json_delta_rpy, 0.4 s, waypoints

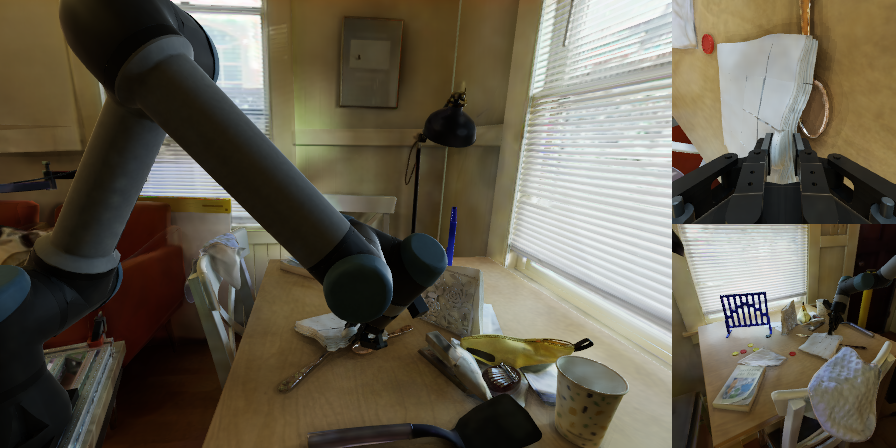R 560 34 58, -9 62 -78, 11 -78 -62, 18. Camera 277 -524 443, 38 89 -23, 92 -39 2

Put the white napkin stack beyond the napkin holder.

{"arm": {"position": {"x": -6.2, "y": 48.6, "z": 146.9}, "rotation": {"roll": -0.2, "pitch": -0.3, "yaw": 0.0}, "grip": 0.00}}
